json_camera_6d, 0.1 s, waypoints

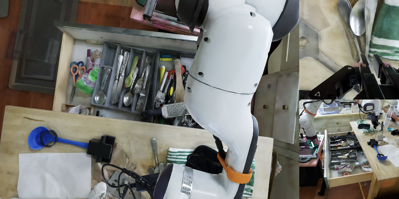R 59 336 678, 4 20 98, 98 -19 -1, 17. Camera 751, -1 -3 -100
{"arm": {"position": [0.059, 0.336, 0.678], "rotation": [-0.184, -0.962, 0.203, 0.982, -0.189, -0.005], "gripper": 0.017}}

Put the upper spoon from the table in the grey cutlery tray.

{"arm": {"position": [0.059, 0.338, 0.678], "rotation": [-0.183, -0.962, 0.205, 0.982, -0.188, -0.003], "gripper": 0.017}}
